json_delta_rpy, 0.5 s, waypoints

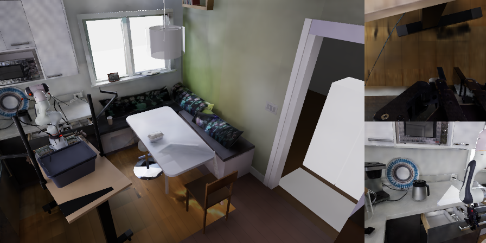R 244 -52 -76, -28 7 -96, 22 98 0, 19. Camera -2509 386 1583, 63 -58 -52, -68 -73 0

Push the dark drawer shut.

{"arm": {"position": {"x": 99.3, "y": -23.5, "z": -3.2}, "rotation": {"roll": -3.8, "pitch": -16.9, "yaw": 1.4}, "grip": 0.22}}
